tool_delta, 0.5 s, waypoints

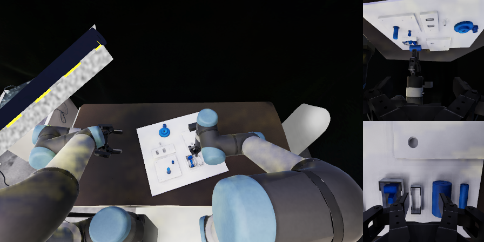R 87 870 422, 0 100 0, 95 0 32, 43. L -267 734 409, 90 42 13, -15 0 99, 85. Camera 934, -1 82 57, 100 1 0

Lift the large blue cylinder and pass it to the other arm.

R488531502500500500501 L500501499500500500501
